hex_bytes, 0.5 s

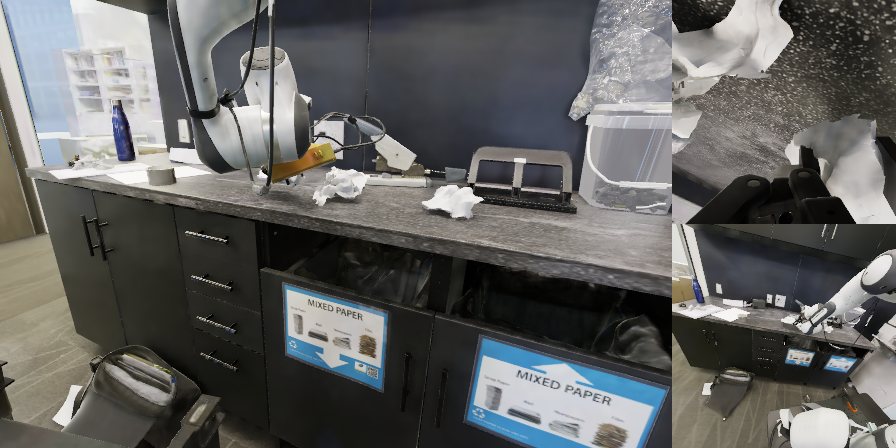R -103 154 816, 3 68 73, -92 31 -25, 34. Camera 223, 0 32 95, 100 -1 0

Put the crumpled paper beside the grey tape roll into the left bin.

8B6925658800800800FFF
